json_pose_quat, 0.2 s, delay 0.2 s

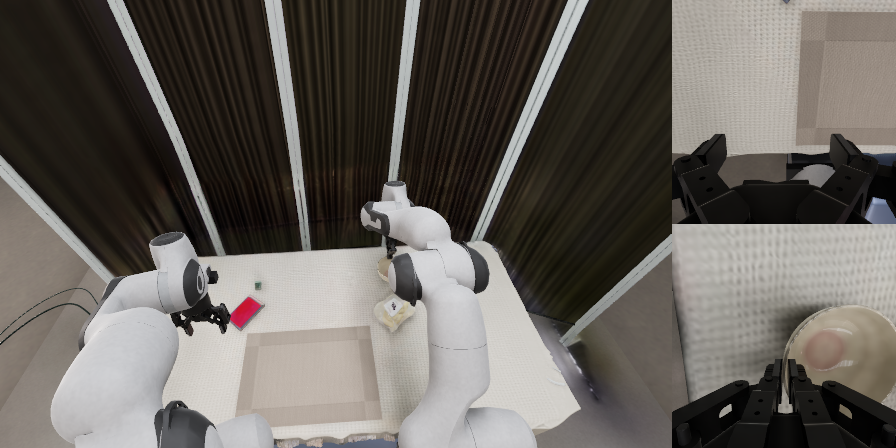R 692 -253 70, -18 1 -98, -98 2 18, 5. L 315 349 259, -19 1 -98, -1 -100 -1, 85. Camera -109 -19 1086, 70 -2 -71, -6 -100 -4
{"right": {"position": [0.692, -0.253, 0.070], "rotation": [0.064, 0.697, -0.711, -0.066], "gripper": 0.005}, "left": {"position": [0.315, 0.349, 0.259], "rotation": [0.003, -0.995, 0.003, 0.098], "gripper": 0.085}}

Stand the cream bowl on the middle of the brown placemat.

{"right": {"position": [0.694, -0.250, 0.095], "rotation": [0.062, 0.700, -0.709, -0.063], "gripper": 0.000}}
